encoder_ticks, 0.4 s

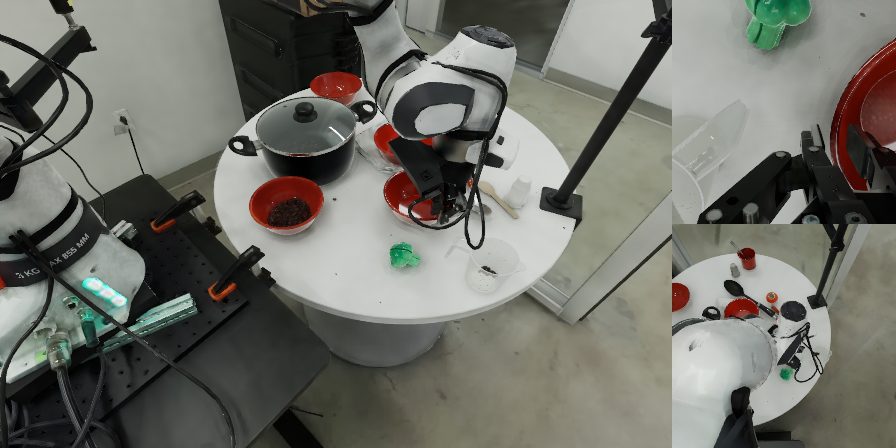R joints -22 44 -5 -111 8 156 -2, 535 -275 67, 0 0 -100, 50 86 0, 25. Camera 61 -467 594, 45 47 -75, 69 -72 -4
1795,2546,1995,780,2136,3818,2027,25

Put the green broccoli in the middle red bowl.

1804,2424,1970,623,2166,3853,2122,55
